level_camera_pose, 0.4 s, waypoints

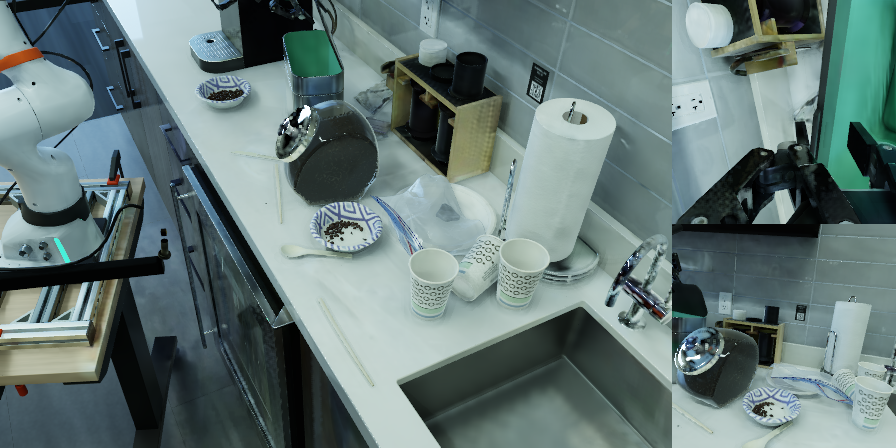R -42 614 1456, 63 76 14, -75 65 -16, 36. Camera 921, 0 65 76, 100 0 0
R489654614563576514425565484036

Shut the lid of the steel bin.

R478663610563577511425564487035
